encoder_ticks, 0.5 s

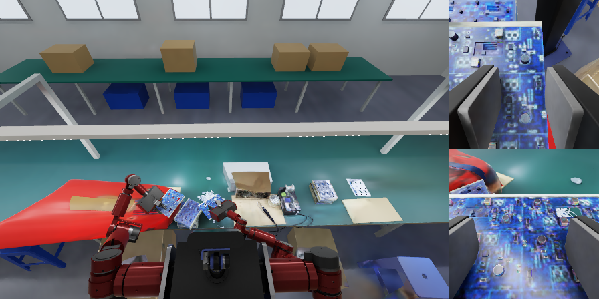R joints 128 -102 21 78 -1 -52 -131, 446 29 183, 62 58 -53, 60 -78 -16, 59. L joints -129 -72 110 -83 -71 117 82, 401 350 217, -31 -54 -79, -87 49 1, 29. Camera -126 -19 1318, 69 -2 -73, -3 -100 1
3499,886,2286,2931,2036,1459,555,59,579,1226,3295,1103,1237,3374,2979,29

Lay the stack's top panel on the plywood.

3270,960,2433,2919,1736,1481,634,49,579,1226,3295,1103,1237,3374,2979,19
